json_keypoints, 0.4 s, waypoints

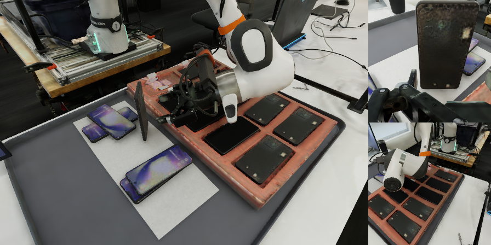R 516 -197 92, -68 -64 -36, -69 72 1, 88. Camera 858 -480 466, -47 54 -69, 74 67 2
{"arm": {"points": [597.3, -120.5, 135.9, 553.1, -236.2, 91.7, 478.9, -158.5, 93.1]}}

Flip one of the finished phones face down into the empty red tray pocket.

{"arm": {"points": [574.4, -150.3, 121.8, 530.3, -267.3, 81.2, 455.8, -189.7, 81.1]}}
